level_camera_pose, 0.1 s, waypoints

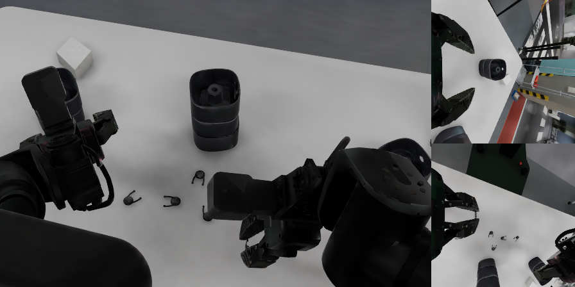R 45 854 407, -36 92 16, -2 -18 98, 20. L -241 858 622, -25 63 74, 92 -8 38, 87. Camera 951, 0 83 56, 100 0 0
R511713352464592516498482598020 L440715405475563574592492538087

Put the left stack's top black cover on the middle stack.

R513711354470595495483500599000 L434715416466558574591500541094
